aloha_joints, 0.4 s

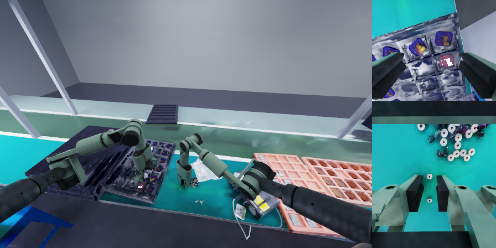R joints 153 -108 -108 -39 17 96 87, 541 -1 16, -1 1 -100, -72 -69 0, 19. L joints 30 78 -35 -96 -63 106 37, 520 195 156, -1 0 -100, -88 48 0, 73. Torso joints 676. Base. Camera 101 4 780, 82 -2 -57, -2 -100 1
[0.517, 1.354, -0.613, -1.672, -1.092, 1.859, 0.644, 0.97, 2.663, -1.880, -1.877, -0.684, 0.292, 1.674, 1.517, 0.25, 0.676, 0.000, 0.000, 0.000]

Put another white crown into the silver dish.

[0.517, 1.354, -0.613, -1.672, -1.092, 1.859, 0.644, 1.00, 2.662, -1.880, -1.877, -0.685, 0.291, 1.675, 1.518, 0.00, 0.676, 0.000, 0.000, 0.000]
